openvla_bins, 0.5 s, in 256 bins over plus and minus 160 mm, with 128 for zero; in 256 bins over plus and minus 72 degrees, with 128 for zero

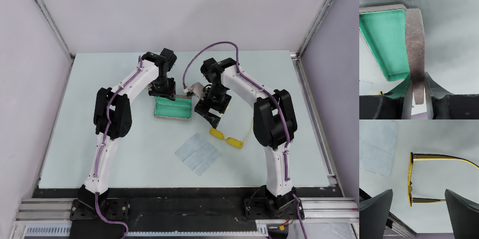R 149 -7 991, -13 57 81, 45 -69 56, 80. L -32 -97 1071, 5 37 93, 14 -92 36, 16. Camera 950, -2 -51 -86

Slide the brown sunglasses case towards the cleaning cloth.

128 128 128 128 127 128 235 128 128 128 128 128 128 0
